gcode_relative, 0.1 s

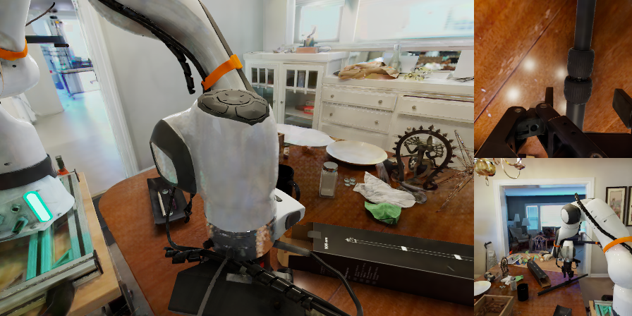R 262 -502 58, 0 0 -100, -68 74 0, 65. Camera 134 -689 454, 51 73 -46, 80 -59 -6

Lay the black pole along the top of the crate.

G91 G1 X1.3 Y1.5 Z-4.1 A0.0 B0.0 C0.0 S64.0
